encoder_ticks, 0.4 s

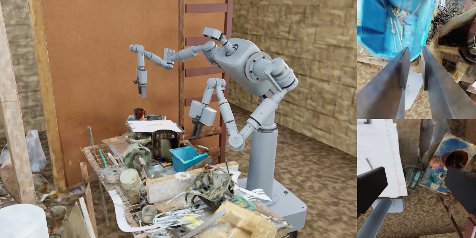R joints 9 35 59 -98 71 119 29, 477 -493 270, 0 0 -100, -3 -100 0, 88. L joints -2 88 138 121 140 131 -100, 332 117 182, 24 -9 -97, 43 -88 19, 16. Camera 1001 1677 896, -32 -88 -34, -94 34 0
2146,2448,2724,931,2857,3398,2383,88,2024,3045,3614,3423,3643,3540,908,16

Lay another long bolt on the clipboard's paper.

2145,2450,2723,925,2856,3400,2393,88,2075,2987,3624,3445,3690,3535,923,16
